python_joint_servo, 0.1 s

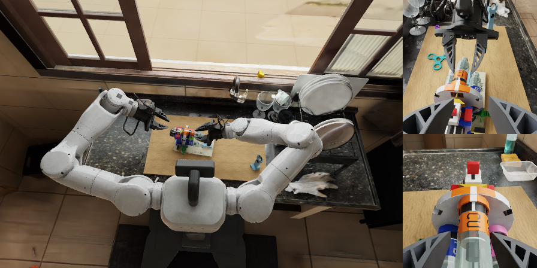R joints 29 -50 -59 -110 88 -18 22, 381 17 148, 10 88 -46, 99 -12 -1, 39. L joints -36 -15 33 -103 -64 14 -70, 367 161 270, -1 -79 -61, -100 1 0, 43. Camera -178 -25 1209, 47 2 -88, 6 -100 1
right.servo_j([0.507, -0.865, -1.032, -1.922, 1.528, -0.307, 0.387])
right.gripper.move(0.039)
left.servo_j([-0.626, -0.261, 0.572, -1.796, -1.109, 0.253, -1.224])
left.gripper.move(0.043)

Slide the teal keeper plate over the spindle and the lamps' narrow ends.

right.servo_j([0.555, -0.816, -1.064, -1.939, 1.516, -0.295, 0.425])
